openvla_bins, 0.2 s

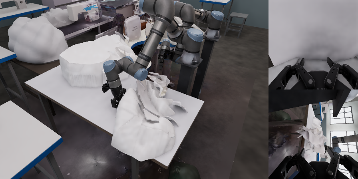R 216 -199 1492, -25 77 -59, -6 -62 -78, 88. L -80 116 1210, 22 85 48, 49 -53 69, 88. Camera 810, 1 -80 -61

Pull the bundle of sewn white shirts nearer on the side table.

130 136 133 126 127 128 255 128 128 128 128 128 128 255
